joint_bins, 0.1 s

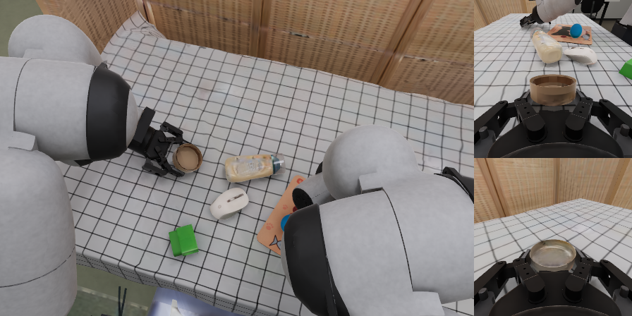R joints 39 45 -24 -118 -110 137 121, 636 -220 16, 72 -56 -40, -61 -79 1, 73. L joints 4 40 21 -119 -67 101 117, 476 278 17, 3 -85 -53, -100 -4 0, 69. Camera 111 17 860, 44 14 -89, 30 -95 0

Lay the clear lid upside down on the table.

128 128 128 128 127 128 129 98 128 128 128 128 127 128 128 89
